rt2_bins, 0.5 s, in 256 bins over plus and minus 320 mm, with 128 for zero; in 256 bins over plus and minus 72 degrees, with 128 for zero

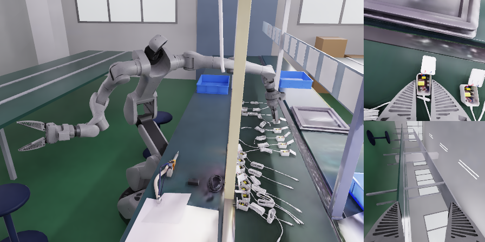R 46 -789 266, 0 -98 18, -13 18 98, 119. L 357 805 43, 16 22 -96, 81 -58 0, 35. Base. Head 32 44. Camera 1406 -887 822, -73 56 -39, 61 79 0

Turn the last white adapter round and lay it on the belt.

0 128 128 128 128 128 128 2 128 127 128 128 128 128 194 128 128 128 128 128
